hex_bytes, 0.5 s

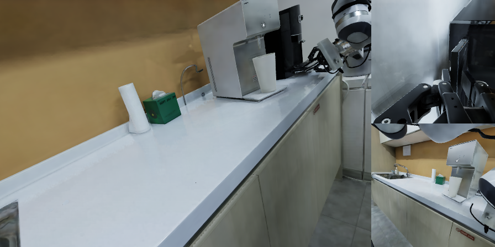R 572 215 1002, -41 44 80, -18 -90 40, 19. Camera 254, -9 32 94, 96 27 0

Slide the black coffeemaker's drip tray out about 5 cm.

7FB7FD7F9800800800FED
